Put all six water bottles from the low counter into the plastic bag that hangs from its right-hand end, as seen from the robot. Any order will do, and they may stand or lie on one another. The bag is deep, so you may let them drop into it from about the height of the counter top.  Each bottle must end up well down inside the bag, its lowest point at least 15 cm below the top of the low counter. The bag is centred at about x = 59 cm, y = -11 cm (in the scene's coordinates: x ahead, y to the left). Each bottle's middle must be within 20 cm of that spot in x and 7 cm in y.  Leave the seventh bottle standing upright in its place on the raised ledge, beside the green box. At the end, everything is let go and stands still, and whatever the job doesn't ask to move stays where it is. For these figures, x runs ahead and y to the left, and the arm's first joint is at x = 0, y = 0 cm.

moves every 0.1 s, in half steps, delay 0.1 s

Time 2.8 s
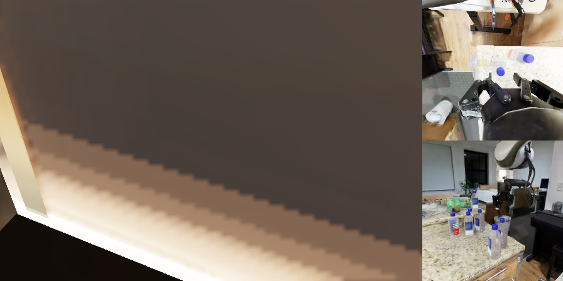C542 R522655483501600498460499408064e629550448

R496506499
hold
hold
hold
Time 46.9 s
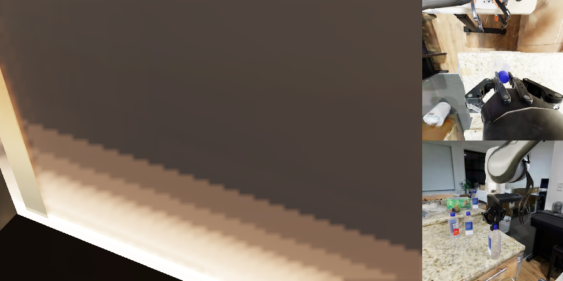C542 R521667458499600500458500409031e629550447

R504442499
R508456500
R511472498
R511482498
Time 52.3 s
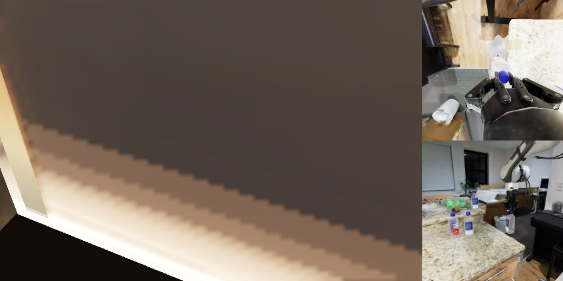C542 R515672532502600500458501409031e600554465

R482536496
R485526494
R487522493
R488520491
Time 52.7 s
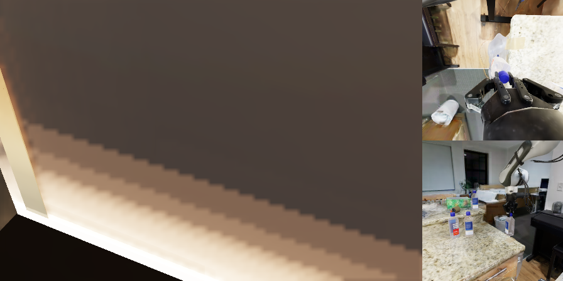C542 R515676532502600500458501409031e597556467

R488520491
R488522489
R488522489
R488520489
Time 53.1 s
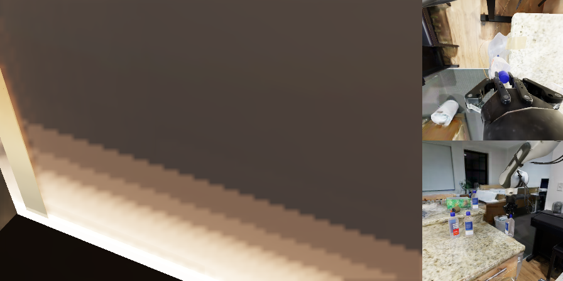C542 R515679532502600500458501409031e596556467

R488514489499498504534
R488508489499498504534
R486504491499500504533
R486502491499500504525
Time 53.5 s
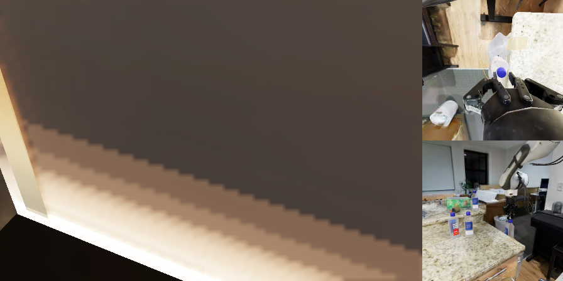C542 R515681532502600500459501409049e595556467

R486502491501500504515
R488502491501500504505
R492502492
R497502493
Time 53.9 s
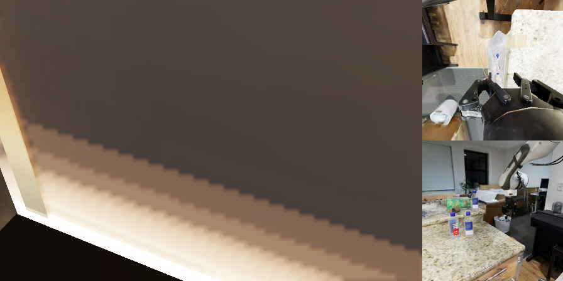C542 R513681531500600500459500409064e595556467

hold
hold
hold
hold
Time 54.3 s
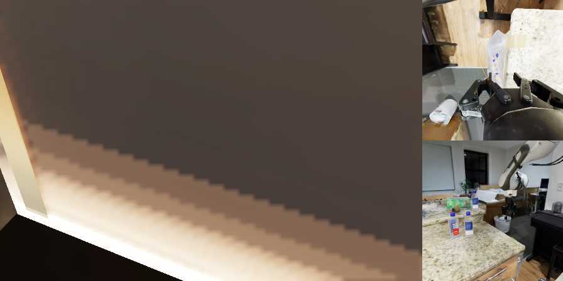C542 R513681531500600500459500409064e595556467

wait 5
R488490489
R476484478
R457472462
R444462450502502502500
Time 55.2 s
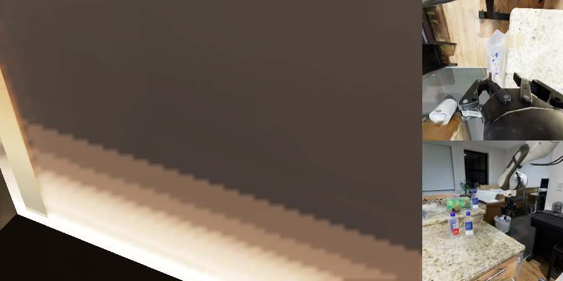C542 R511680529499600500459500409064e595556466

R437454445
R437452443500502500500
R439450445500502500500
R440452447
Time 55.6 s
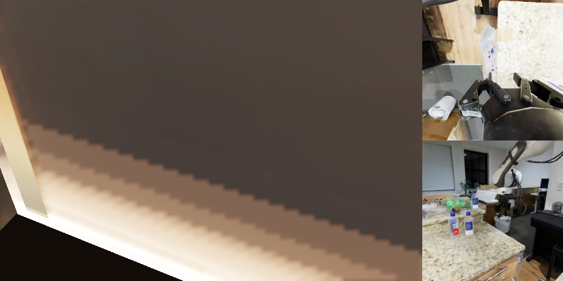C542 R500675519496600501459499409064e595556464

R442454450500502498500
R442454450
R442456450502502498500
R440458449
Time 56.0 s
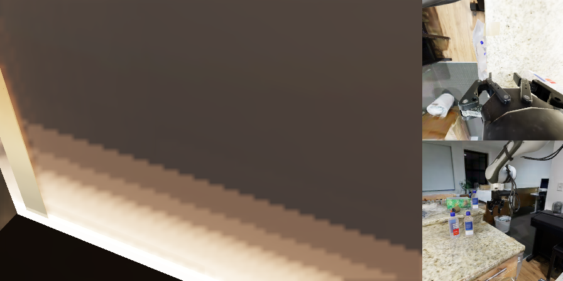C542 R491668510494600501459498409064e594556462

R439462451
R439464451503500497500
R435470454
R432478456505502497500
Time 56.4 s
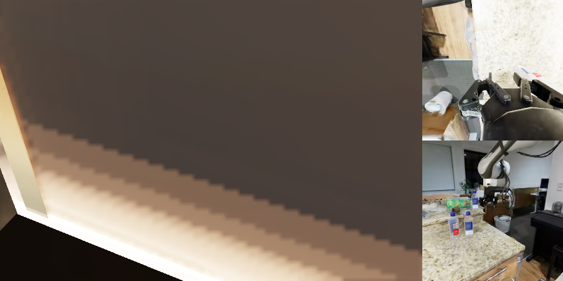C542 R482662500491600501459497409064e593556460

R428486455505502495500
R426492454505502495500
R424496454505502495500
R427498459505502495500
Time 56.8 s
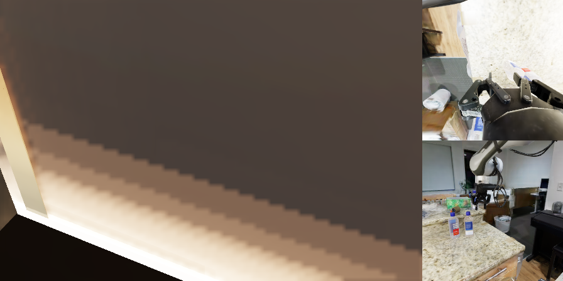C542 R472658491489599502459497409064e589557458

R444502475506502493500
R451506481506502493500
R456508486503502495500
R458508486503502495500
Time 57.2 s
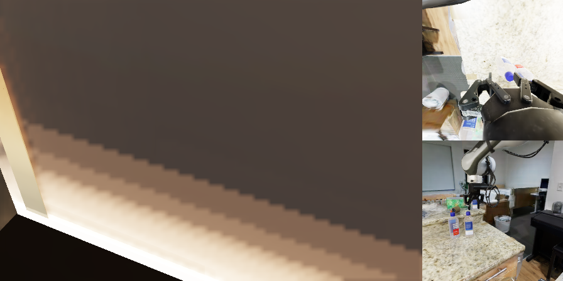C542 R464658485488599502459497409064e584560458

R464508488503502495500
R471508493504502493500
R476508497504502493500
R478508499506502493500
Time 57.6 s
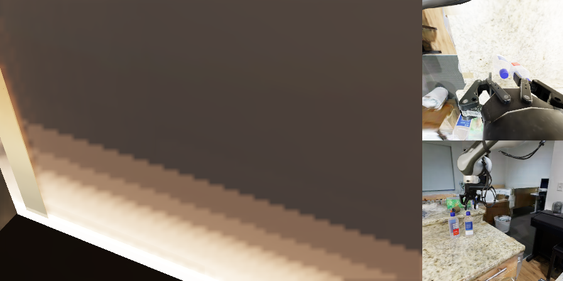C542 R460658481488599502459497409064e582561457

R480510499506502493500
R480510497506502493500
R480510497503502495500
R480510497503502495500
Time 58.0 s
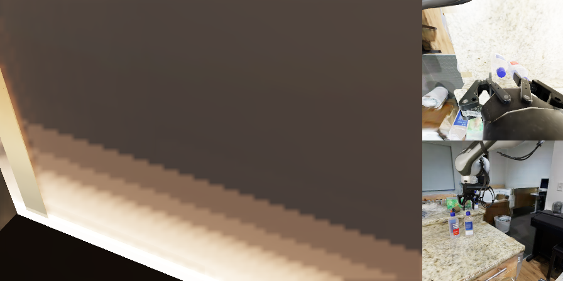C542 R458658480488599503459497409064e580562457

R485508503503502495500
R488508506504502493500
R492508506504502493500
R494508509504500493500
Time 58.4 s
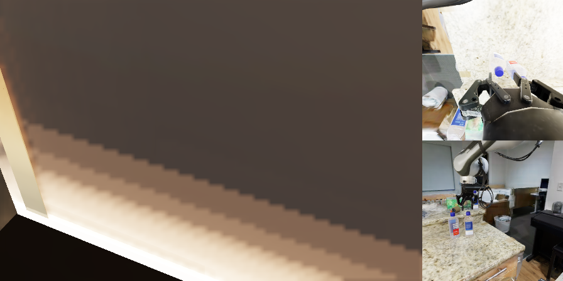C542 R457658479488599502459497409064e579563457

R494508509503500495500
R494508509503500495500
R494506507503502495500
R495504505
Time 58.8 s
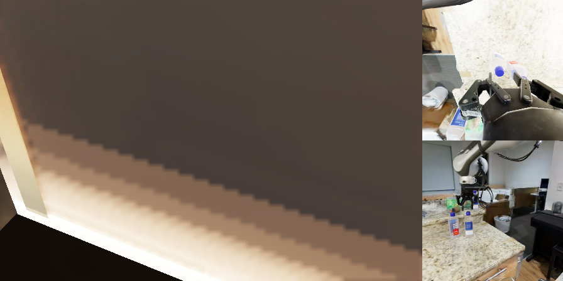C542 R457659479490599503459499409064e578563457

R497502503
hold
hold
hold
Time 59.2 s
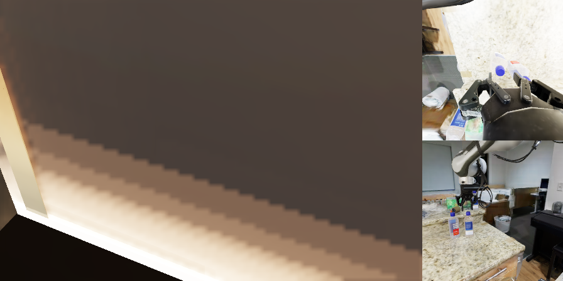C542 R456660480491599504458500409064e577564457

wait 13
R504514501
R504530501
R503544503
R497552503
R493548505
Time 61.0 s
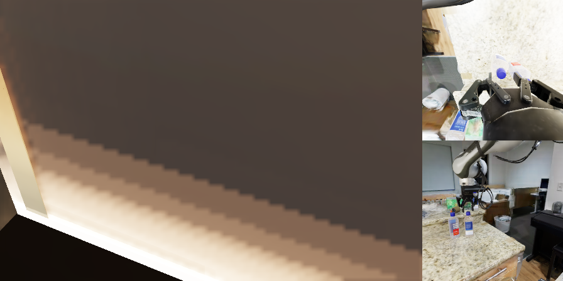C542 R458663480492600504458500409064e576564457

R488544506
R485532505
R485522505
R483516504
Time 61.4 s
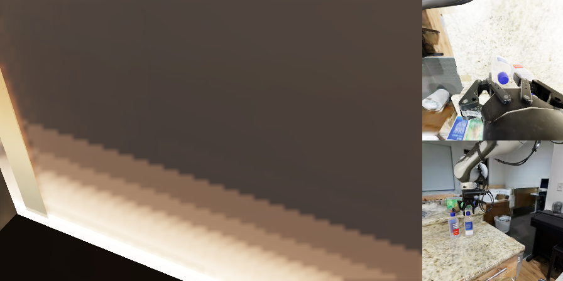C542 R458667480492600504458500409064e576565457

R483512504
R483512502
R483512502
R487512503502498502460
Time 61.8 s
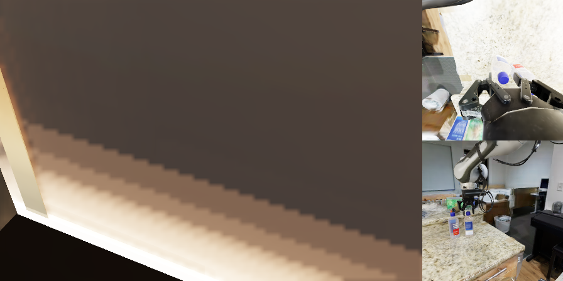C542 R457667480491600504458500409064e575565457

R489510502502498502460
R493504503500498502460
R496500501500498500460
R498496502500498500460
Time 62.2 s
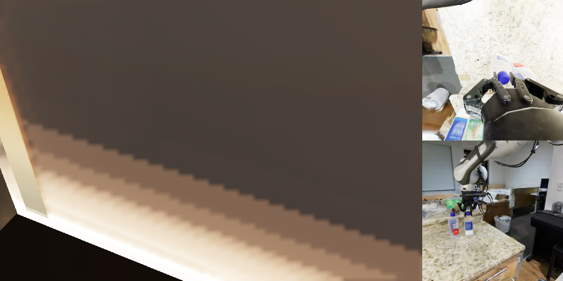C542 R456669481490599504458500409032e575566458

R500498500500498500468
R502500500500498498469
R502500500500498498469
R502500500500498498469
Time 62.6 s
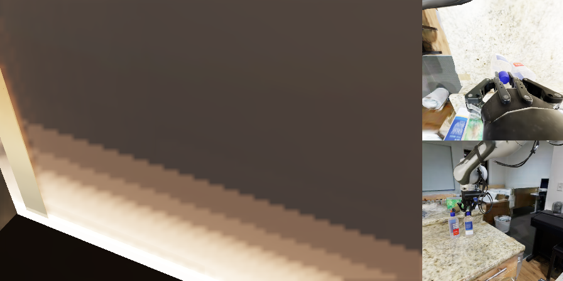C542 R456669481490599504458500409030e574566458

hold
hold
hold
hold
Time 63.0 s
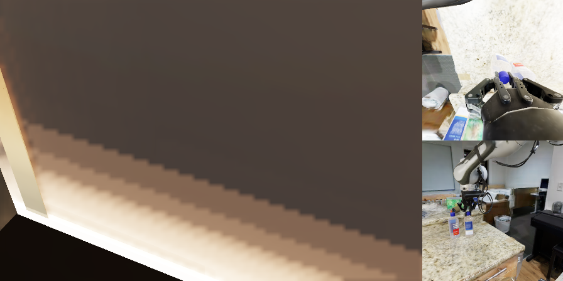C542 R456669481490599504459500409030e574566458

R502482500
R502464500
R500448500
R500436500
R502446498
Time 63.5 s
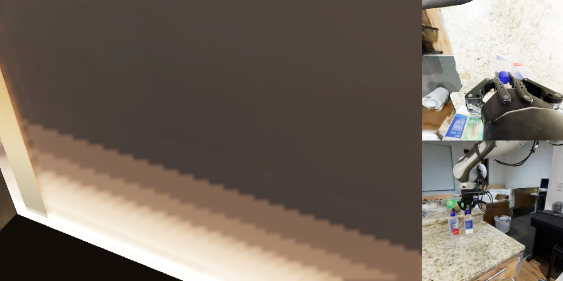C542 R456665481491600504459501409030e575566458

R504462499
R506478499
R508488500
R508490500
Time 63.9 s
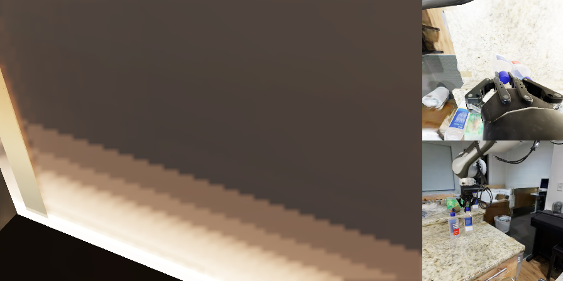C542 R455661481491600504459500409030e576565457

R506490499
R506490499
R508490500
R508494500
R506498499
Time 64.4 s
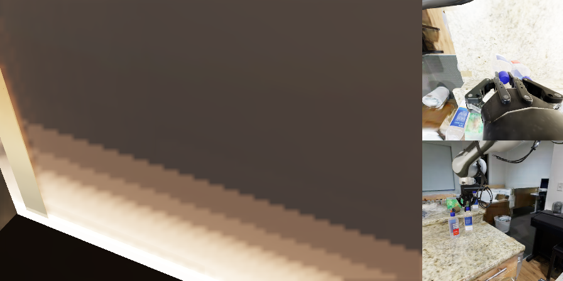C542 R455660481491599505459500409030e576565457

R506502499
R504504499
hold
hold
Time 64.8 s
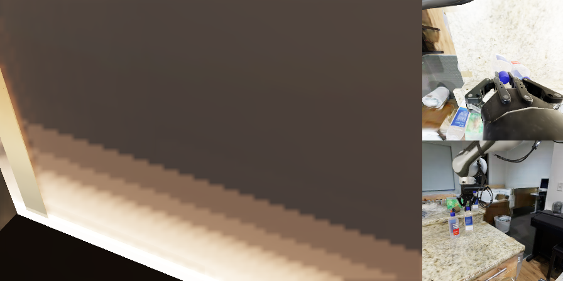C542 R456660481491600504459500409030e577564457

hold
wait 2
R509500514
R520500529
R537500552
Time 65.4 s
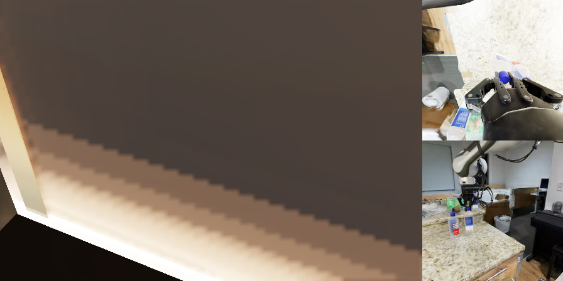C542 R458660482492600505459501409030e578564458

R549498565
R557498573
R561498573
R562498570
